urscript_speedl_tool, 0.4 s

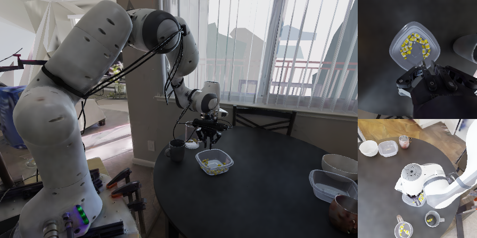R 158 509 851, 1 100 -1, -90 1 43, 25. Camera 611, 0 38 92, 100 -1 0

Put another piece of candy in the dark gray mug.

speedl(in_tool([0.001, 0.001, 0.001, 0.00, 0.00, 0.00]), a=5)
rq_move(183)
